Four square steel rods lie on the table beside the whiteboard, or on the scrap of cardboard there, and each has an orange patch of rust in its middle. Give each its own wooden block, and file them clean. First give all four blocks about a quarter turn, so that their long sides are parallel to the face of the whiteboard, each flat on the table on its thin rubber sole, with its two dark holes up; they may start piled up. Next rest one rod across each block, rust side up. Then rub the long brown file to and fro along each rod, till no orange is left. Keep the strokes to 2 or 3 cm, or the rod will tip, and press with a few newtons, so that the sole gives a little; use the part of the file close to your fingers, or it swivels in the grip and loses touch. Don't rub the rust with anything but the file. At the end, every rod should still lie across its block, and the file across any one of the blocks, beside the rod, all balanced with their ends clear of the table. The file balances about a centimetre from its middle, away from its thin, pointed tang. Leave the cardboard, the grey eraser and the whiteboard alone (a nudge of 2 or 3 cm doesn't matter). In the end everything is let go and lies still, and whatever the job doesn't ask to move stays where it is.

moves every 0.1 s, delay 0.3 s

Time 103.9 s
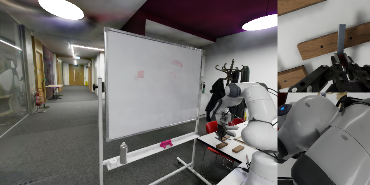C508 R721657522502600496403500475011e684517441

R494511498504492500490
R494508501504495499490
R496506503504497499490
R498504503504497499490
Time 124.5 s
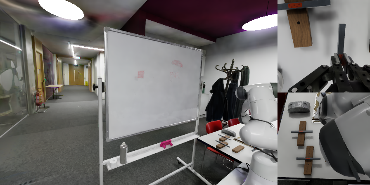C508 R777655489500600500456500590011e700518437

R477497511499452500490
R479497511500452499490
R480498511500452499490
R480499511500453499490
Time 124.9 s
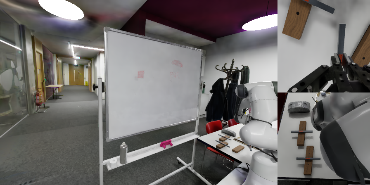C508 R767654494500600499419500558011e698515435

R480500512500453499490
R480502512500453499490
R481504512500454499490
R482507511500455499490
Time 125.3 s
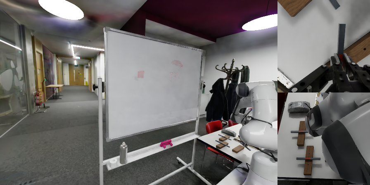C508 R759654498500600499401500513011e698514434

R488511508500466499490
R494514505500476499490
R500516502500487499490
R505519501500493498490
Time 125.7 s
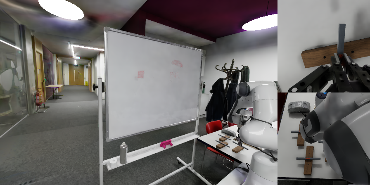C508 R752656502500600499405500467010e698514433

R507516501500496498490
R507513502
R506509502
R506507503
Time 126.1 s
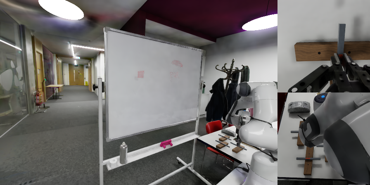C508 R749658503500600500411500454010e699514434

R506506503
R506506503
R506505502
R505504503
